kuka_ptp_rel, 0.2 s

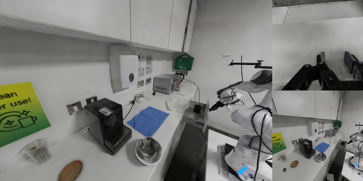R joints -109 42 30 -108 22 147 -100, 636 174 -87, 2 51 -86, -100 6 1, 40. Camera -706 290 544, 71 61 -36, 65 -76 0

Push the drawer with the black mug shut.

PTP_REL {A1 -0.12, A2 2.63, A3 2.86, A4 0.93, A5 1.54, A6 1.72, A7 -0.70}
